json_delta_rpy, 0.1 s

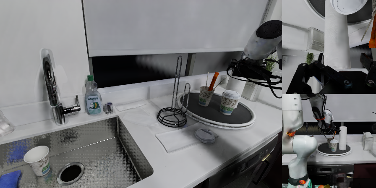R 616 -250 271, 51 -64 -58, 78 63 0, 88. Camera 131 538 441, 85 -34 -41, -36 -93 4

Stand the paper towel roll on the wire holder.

{}
